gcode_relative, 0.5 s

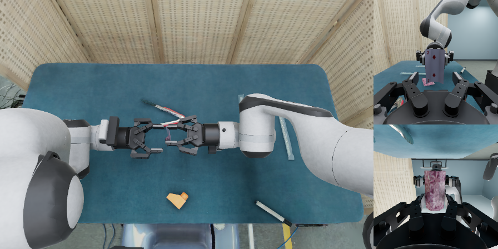R 477 58 183, -7 100 -2, -100 -7 0, 44. L 473 95 153, 6 -100 -2, -100 -7 1, 74. Camera 248 2 856, 37 1 -93, 6 -100 2

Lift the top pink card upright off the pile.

T1 G91 G1 X0.6 Y-0.6 Z-0.8 A0.0 B0.1 C0.2 S43.9
T2 G91 G1 X0.6 Y-14.4 Z0.0 A0.0 B0.0 C0.0 S74.0
